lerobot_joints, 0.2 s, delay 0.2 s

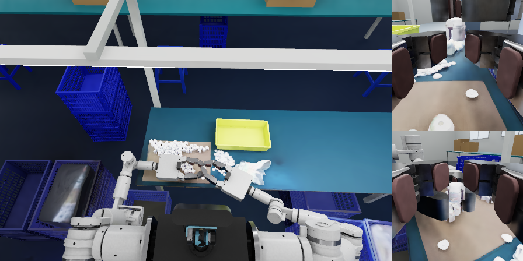R joints 120 -45 7 112 73 18 146, 460 -2 129, 47 88 -1, 88 -47 -4, 23. L joints -104 -94 92 -78 -86 90 89, 454 -13 85, -3 -100 -1, -100 3 -3, 26. Camera -89 2 1332, 55 3 -83, 4 -100 -1
{"right_j1.pos": 120.1, "right_j2.pos": -45.4, "right_j3.pos": 7.4, "right_j4.pos": 112.1, "right_j5.pos": 72.6, "right_j6.pos": 18.1, "right_j7.pos": 145.9, "right_grip.pos": 23, "left_j1.pos": -103.6, "left_j2.pos": -93.5, "left_j3.pos": 91.9, "left_j4.pos": -77.8, "left_j5.pos": -86.5, "left_j6.pos": 89.5, "left_j7.pos": 88.5, "left_grip.pos": 26}

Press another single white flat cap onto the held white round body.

{"right_j1.pos": 119.3, "right_j2.pos": -45.7, "right_j3.pos": 8.6, "right_j4.pos": 112.3, "right_j5.pos": 74.2, "right_j6.pos": 16.8, "right_j7.pos": 144.4, "right_grip.pos": 23, "left_j1.pos": -104.3, "left_j2.pos": -93.6, "left_j3.pos": 91.9, "left_j4.pos": -77.0, "left_j5.pos": -86.8, "left_j6.pos": 89.8, "left_j7.pos": 89.0, "left_grip.pos": 26}
